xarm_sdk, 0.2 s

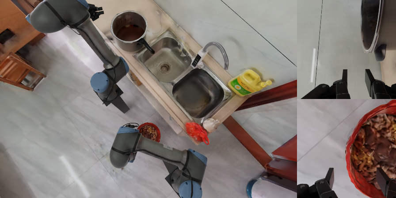R -93 55 238, 12 -10 -99, 75 -64 16, 66. L 322 818 922, 88 -48 0, 0 0 -100, 29. Camera 27 -29 1819, 14 17 -97, 76 -65 0
right.set_servo_cartesian([-92.9, 55.3, 238.2, 170.7, 0.0, 49.8])
right.set_gripper_position(641)
left.set_servo_cartesian([322.2, 817.9, 921.9, -90.0, 0.0, -118.7])
left.set_gripper_position(282)

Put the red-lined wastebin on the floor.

right.set_servo_cartesian([-95.2, 56.8, 257.5, 170.8, 0.0, 49.7])
left.set_servo_cartesian([322.1, 817.7, 922.1, -90.0, 0.0, -118.7])
left.set_gripper_position(286)
